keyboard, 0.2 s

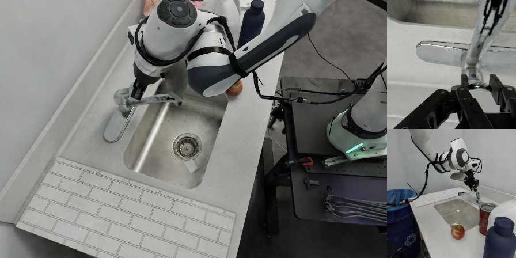R -170 606 436, -42 90 14, -25 4 -97, 32. Camera 747, 0 89 45, 100 0 0

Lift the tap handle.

> a11 r9 w2 k2 l6 x32
